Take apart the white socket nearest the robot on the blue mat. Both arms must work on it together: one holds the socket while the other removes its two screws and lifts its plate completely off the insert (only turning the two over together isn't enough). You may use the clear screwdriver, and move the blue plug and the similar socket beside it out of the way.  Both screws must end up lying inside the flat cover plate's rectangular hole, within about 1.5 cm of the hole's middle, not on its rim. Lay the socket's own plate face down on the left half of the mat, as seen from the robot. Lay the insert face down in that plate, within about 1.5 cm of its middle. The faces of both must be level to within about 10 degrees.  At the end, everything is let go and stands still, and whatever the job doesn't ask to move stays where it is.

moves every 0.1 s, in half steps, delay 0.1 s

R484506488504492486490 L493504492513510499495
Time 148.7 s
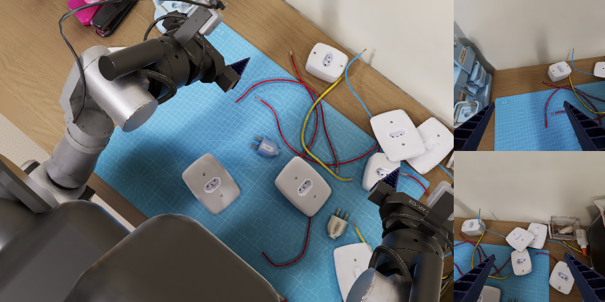C580 R588727274541558570585502448104e527723183 L505730341561559553567498425104e424724266

R469514477506482473490 L485508486527518500495
R458524467506478473485e461484367 L477518480530520501492e389478467
R458522467508480472490e475468359 L479516479530522501494e382468478
R455524467505480472486 L476520476530522503492
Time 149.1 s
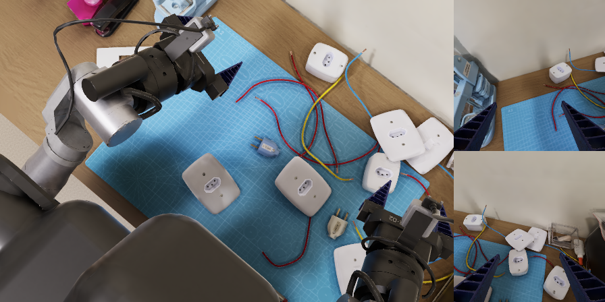C580 R582729269542544579591486460085e520720165 L502730339570546555555515418095e409720260

R455526467505478472490 L480518477528522502495
R458524467508478472485 L479520479527522500493
R460530466506480473489 L477520480530522501494
R457530466505478475485 L476522479528520502492
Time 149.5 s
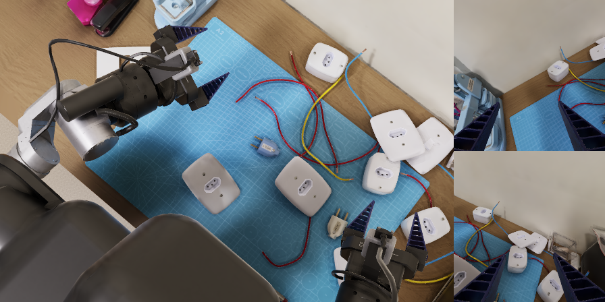C580 R574732263537530588590467473066e516709144 L498732335579532552541535416085e392712258

R456532464503478476490 L479522479528522502494
R452536460502474477486 L479522479528524502492
R446540460501470480490 L476524476525524502494
R448546458498470486487 L478528474521526503492
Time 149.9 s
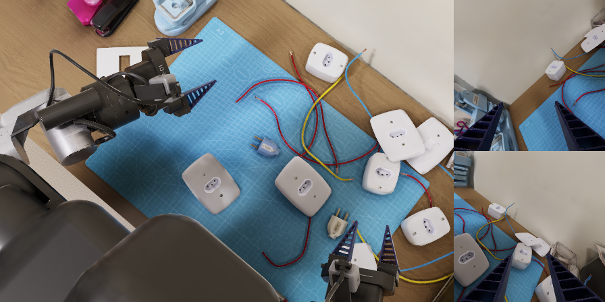C580 R564737256524521595586451489048e524696131 L494734331587521544527553420076e380700264

R449548460495468491492 L479530473518526505495
R465534472496478495500 L486522481512518505500
R466534474494478500494 L487520479510520505495
R455538467491472502494 L485524473511528504495
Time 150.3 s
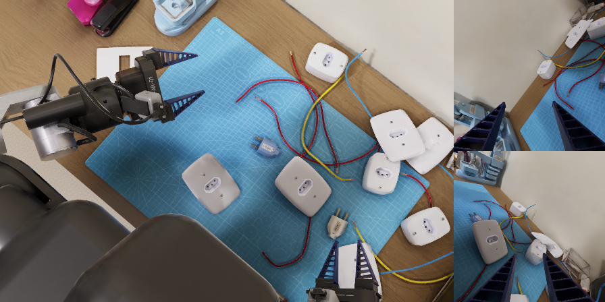C580 R555745249506522597585448507038e538686128 L491739326593520531513562423069e376689276

R468534472493478501500 L486524481507522505500
R468534475490478506500 L485530476502524509500
R458542467486472512500 L485532465501532510500
R473528478491480505500 L489524481499520508500
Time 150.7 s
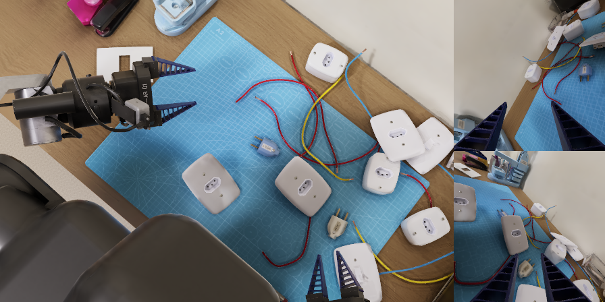C580 R547752243486529595584453526035e550680131 L488744320596524512494565424067e377681288

R477530480488482508500 L490524479494520508494
R466538474485476516500 L488532468488530511494
R464544468482472516500 L486540469486530517500
R462546469480472517500 L489540470483528517500
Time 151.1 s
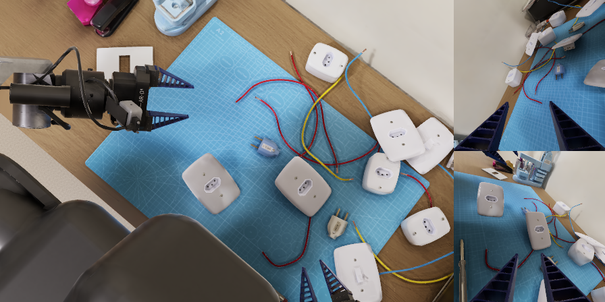C580 R540759237468536588582465544035e562676137 L486751314594532492475557422061e382675299

R464544471480472517500 L492534470480528517500
R465544469480472517500 L490536474479526518500
R467542471482472519500 L490534474479524518500
R468542470480472517500 L490534474479524518500
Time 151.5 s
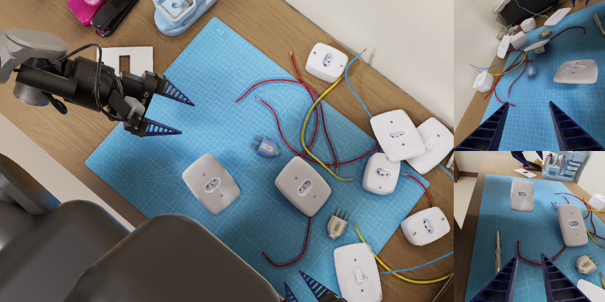C580 R532768231446541573575484564035e571677148 L483758307586540469453539421061e390674308

R468542472482474516500 L493532474478524517500
R470538475485476516500 L494530478479522516500
R481528482489484509500 L497522487488514511500
R496514493496494501500 L497520487489514509500
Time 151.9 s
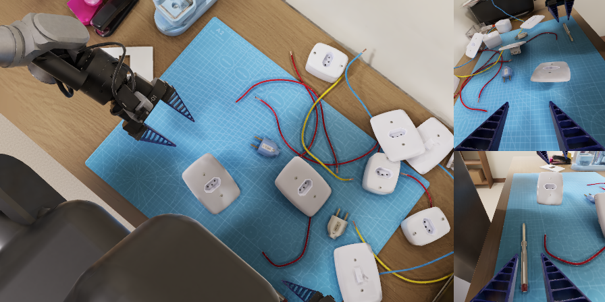C580 R526775226431542559565499576035e574680156 L482763302576543451438522425061e399677313

R499504498 L494522481484516512500
L497520484486514512500
L498512494494508505500
L498510494495506504500
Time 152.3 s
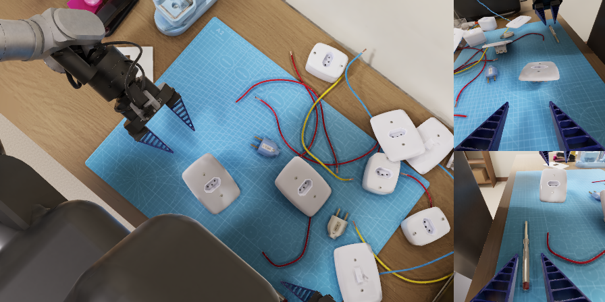C580 R526775226431542558564500577035e575681157 L481767299568543440430511429061e405681315

L496512490492508507500
L499510490492508507500
L499510493494506505500
L496510493494506505500
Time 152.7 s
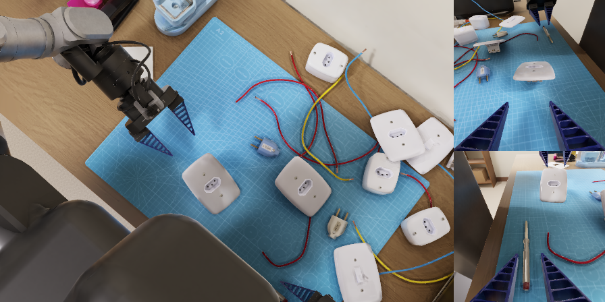C580 R526775226431542558564500577035e575681157 L481769297563543435427505432061e409683315

L496510493494508505500
L498510494494506505500
L500506497
hold
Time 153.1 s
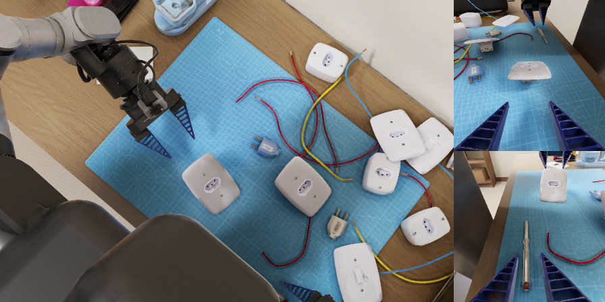C580 R526775226431542558564500577035e575681157 L480771296559542431424500435061e412686316

hold
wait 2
R487510503 L519510476
R473518508 L537518454
R477514504 L528512459
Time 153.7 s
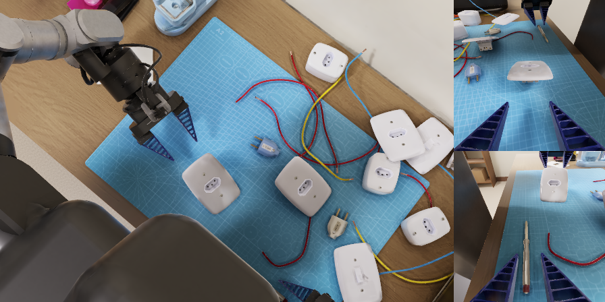C580 R524777227431543558564500577035e574683158 L484772292559542431424500435061e413687315

R487516503 L524514463
R491524505 L533524455
R494522502 L539524445
R499516498 L534526451
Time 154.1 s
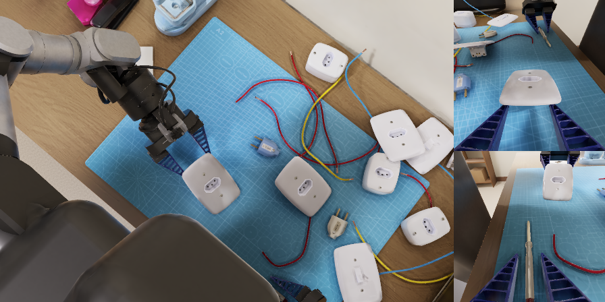C580 R522781228431542558564500577035e573687159 L491776284559542431424500435061e416690314

R500506497500498500465 L525522465
R499502498500498500465 L517514474
R501500502500500500480 L506508489500500500460
R500500500498500501491 L500504494499500498460
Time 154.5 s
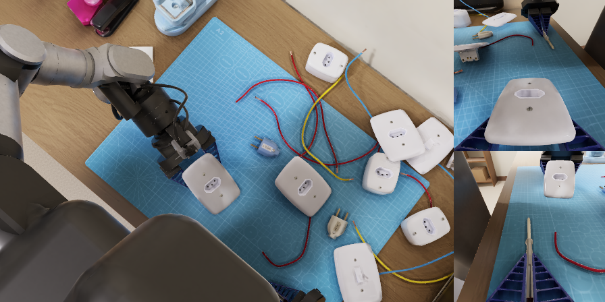C580 R521782228430542558563500577010e572688160 L496779278559542431424500435047e418693313

R500500500500500500491 L497502500500500500473
R500500500500500500491 L497502500500498500484
R500476500 L498502501500498500484
R501456502 L498502501500500500484
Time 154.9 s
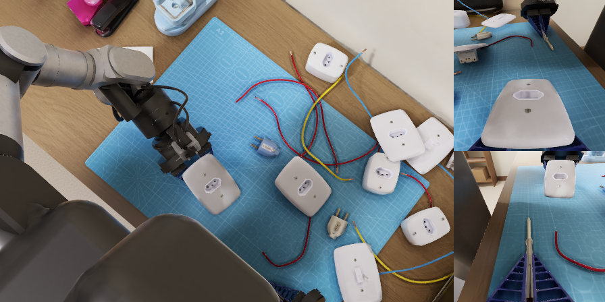C580 R521781228430543557564501577010e573686159 L495779278559541431424500435037e418694313

R501454502
R498462501
R500480503 L500492500
R500492503 L500484500
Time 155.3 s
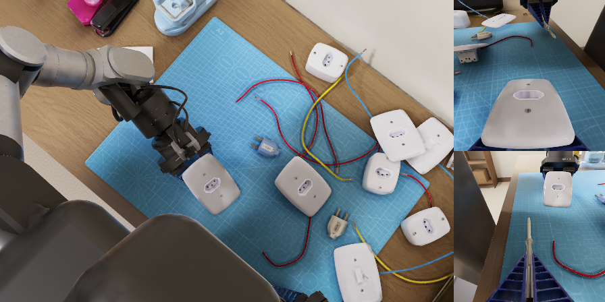C580 R521774227430543557563501577010e575681157 L495779278559542431424500435037e418693313

L500478500
L502480499
L502484499
L502486499
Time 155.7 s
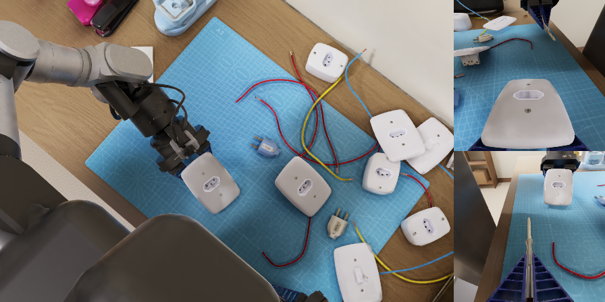C580 R521773228430542557563501577010e575680157 L495776278559542431424500435037e416691314

L502484499
L502484499
L502488499
L502494499
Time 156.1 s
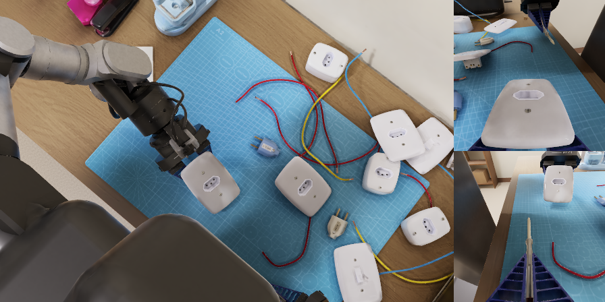C580 R521773228430542557563500577010e575680157 L495774278559542431424500435037e415689315

hold
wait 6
R496476520508510506491 L501496502503494503490
R490452538515520511491 L502492506505490506490
R487456530512518511491 L500490503505492506490
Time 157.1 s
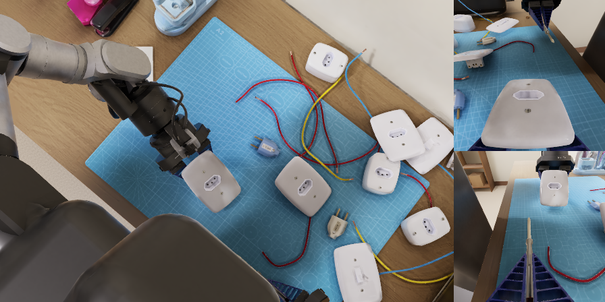C580 R521768232433536565569499572010e574681155 L495773279561544434427500432037e414687315

R487456530512516511491 L501490502505492506490
R488448537516520512491 L503490503505490506490
R488454532513518512491 L501492502504492505490
R486454533511516512491 L501492502504492505490
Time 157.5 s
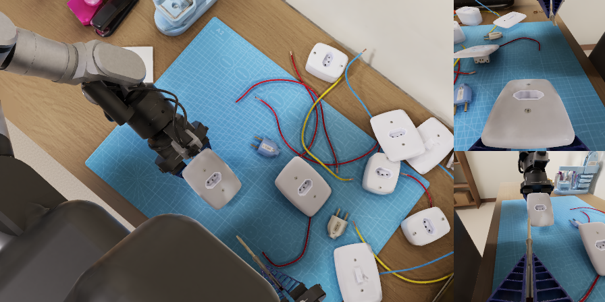C580 R519759239440525576578498563010e570682150 L496771280563549440431499427037e411682317

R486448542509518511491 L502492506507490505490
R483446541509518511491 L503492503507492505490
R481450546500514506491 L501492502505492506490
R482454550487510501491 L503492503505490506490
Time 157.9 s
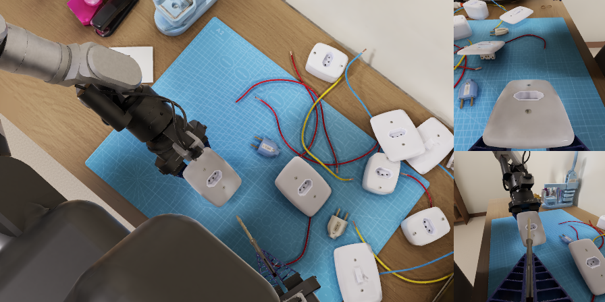C580 R516749248449519584585501552010e568682147 L496770281564555447437499423028e409678318

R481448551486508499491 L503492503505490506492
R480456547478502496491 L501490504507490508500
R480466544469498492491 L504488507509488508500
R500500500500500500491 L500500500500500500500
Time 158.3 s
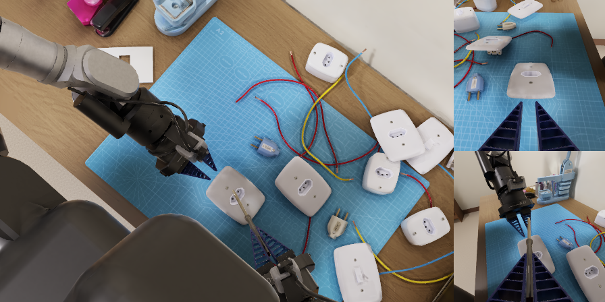C580 R514742258453537580587507548010e570679148 L497768283566561456444500417021e408674319

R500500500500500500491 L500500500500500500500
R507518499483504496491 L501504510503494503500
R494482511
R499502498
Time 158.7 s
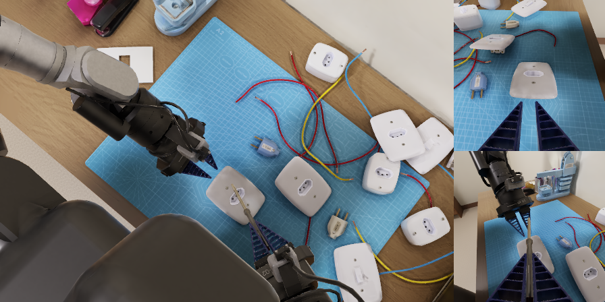C580 R514742258453537580587506548010e572678150 L497768283566561455444500417021e408672319

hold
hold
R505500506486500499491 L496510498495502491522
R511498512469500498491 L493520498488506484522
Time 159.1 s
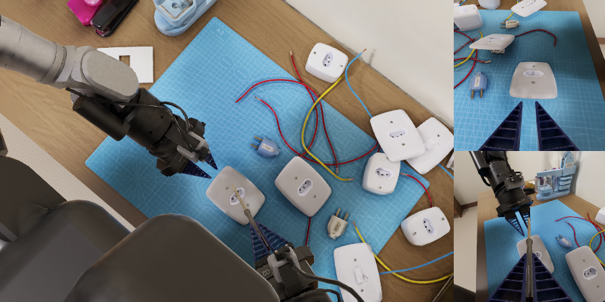C580 R515743258454541578588509547010e574676154 L497768283567558454442501418030e407676317

R512488516468496496491 L496530495484504482529
R510488515469496495491 L508530493486504481519
R512492516468496494491 L524530482490502485510
R512492516468494494491 L538530477494500490500
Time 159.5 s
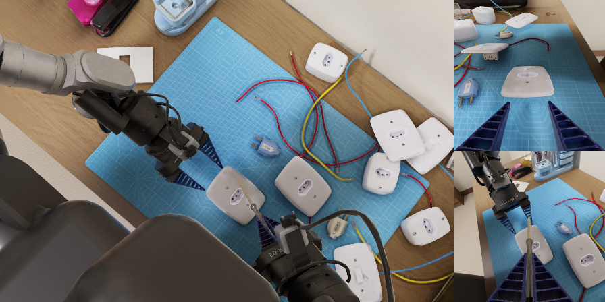C580 R518741261454561564588520544010e583666168 L498774280571545446439500421059e407688312

R512492516469492492491 L546526468496500495500
R512494516471492491491 L545526469
R508494512483494493491 L527514479
R506496510483492493491 L516510488
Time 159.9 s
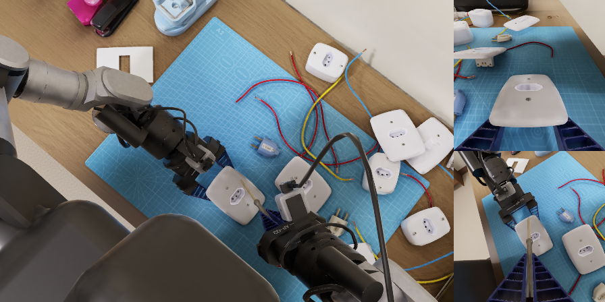C580 R519740264454574549586524544010e586659184 L506778274572542445439500421059e413696310

R507500508471490491491 L516512488
R508494515471486488491 L513506491500500500461
R506492516474482488491 L506502498500500500461
R505494514475482490491 L501502502500500500474
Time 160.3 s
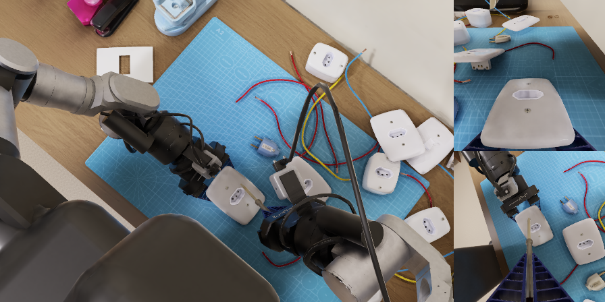C580 R520740264456586526583529547010e585657198 L508780272572542445439500421037e414697309

R503496513477482489491 L500502500500500500484
R503496513477480489491 L500502500500500500484
R502494511475480490491 L500502500500500500484
R502496511486490493491 L498492501
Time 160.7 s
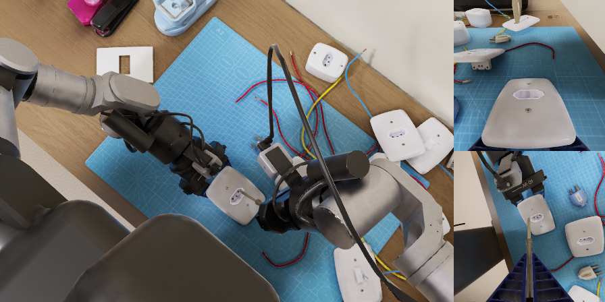C580 R520739265461592502578532554010e582656212 L508780272572542444439500421037e414697309

R502498509 L495484504
L495480504
L498486501
L498488501
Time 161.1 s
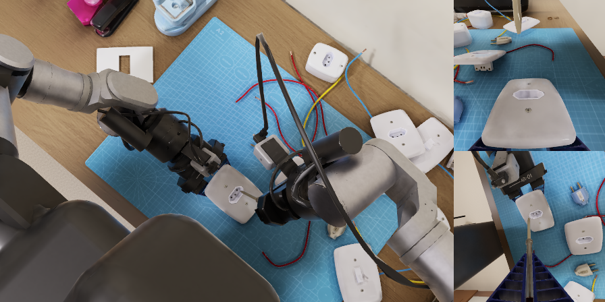C580 R520739266461592501578532554010e580656216 L507777273572542445439500421037e413695310

L497488503
L497486503
L498486501
L498486501
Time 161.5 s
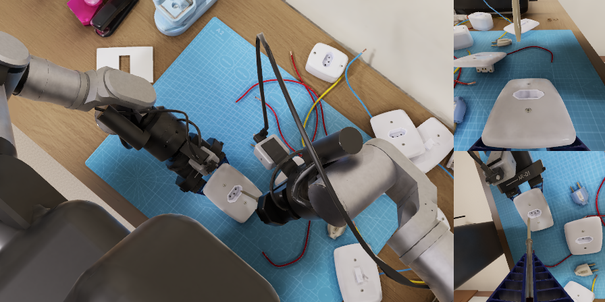C580 R520739266461592501578532554010e580656216 L507775273572542445439500421037e412693311

L500488503
L501494502
hold
hold
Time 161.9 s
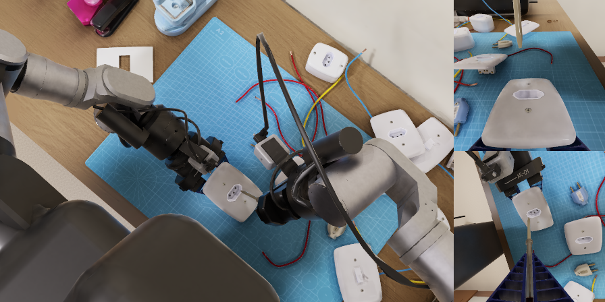C580 R520739266461592501578532554010e580656217 L507774274572542445439500421037e411690312

hold
R485500510 L486490512505498506490
R473500521 L473482524510496515490
R469500525 L468476528512496516490
R472500522 L472476522512496514490
R482498513 L482486513507498508490
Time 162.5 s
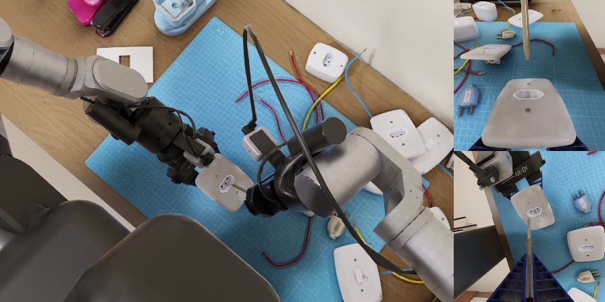C580 R514739270461592501578532554010e577657221 L501771280569555452443500418037e409681316

R485498513 L484486509505500506490
R483500514 L481486514506498510490
R483500514 L483486514508498509490
R489500509 L488490508504500505490
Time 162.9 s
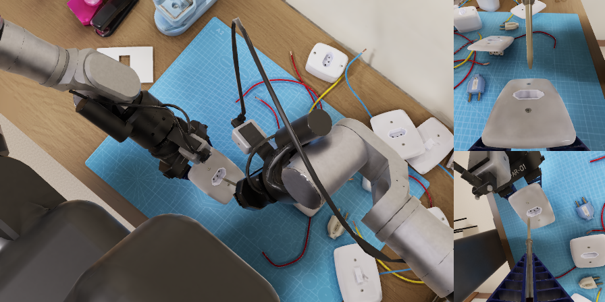C580 R511739272461592501578532554010e575658225 L497768283566561455444500417037e408674319

R489498509 L494496502
R489498509
R489500509
R491500508
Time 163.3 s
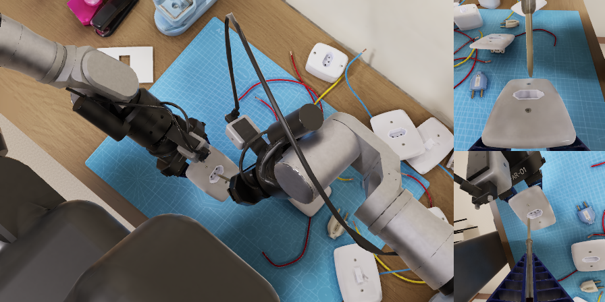C580 R508739274461592501578532554010e573659227 L497768283565561456444500417037e408672319

R491500508
R491500508
R494500505
hold
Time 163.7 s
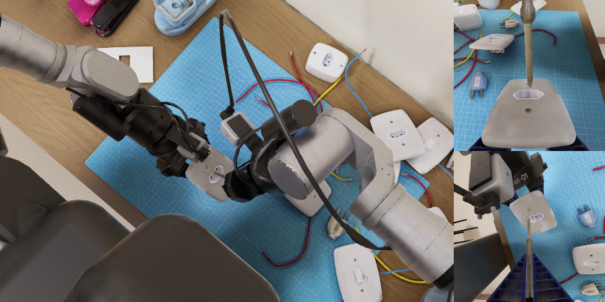C580 R507739275461592501578532554010e572659229 L497768283565561456444500417037e408672319

hold
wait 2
R501498502491512505491
R500498500482524510491
R500502500481528514491
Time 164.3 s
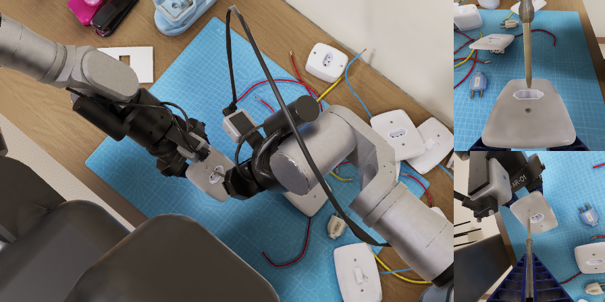C580 R507738275458591499581538545010e572660229 L497768283565561455444500417037e408672319

R498502501481528514491
R501502502479528513491
R498500501479526513491
R498502501481526514491
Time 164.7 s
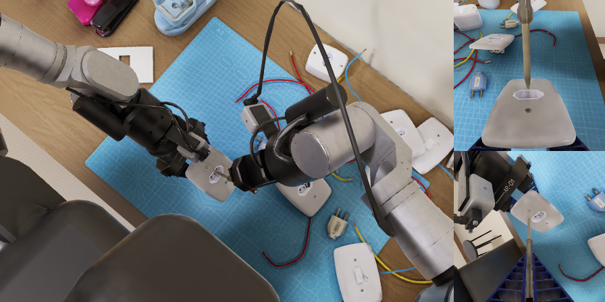C580 R506739276449586495583551522010e572664228 L497768283565561455444500417037e408672319

R498502501481528514491
R500504500478528514491
R500504503479528513491
R498504504481528514491
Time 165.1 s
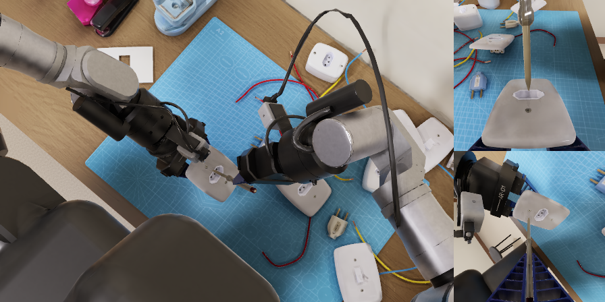C580 R506739276440579494580560497010e573669226 L497768283565561455444500417037e408672319

R497504503481526514491
R498506501479528513491
R496506501481528514491
R495508504481528514491
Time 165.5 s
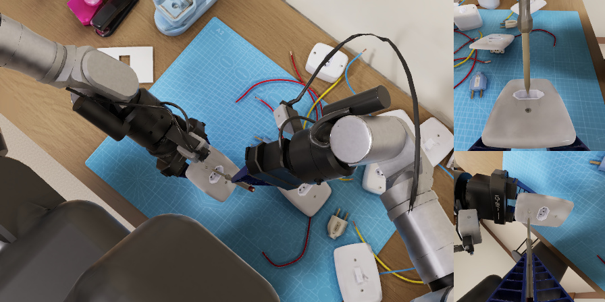C580 R505740276431572496570566473010e573673224 L497768283565561455444500417037e408672319

R497510505479528516491
R498506504488516508491
hold
hold
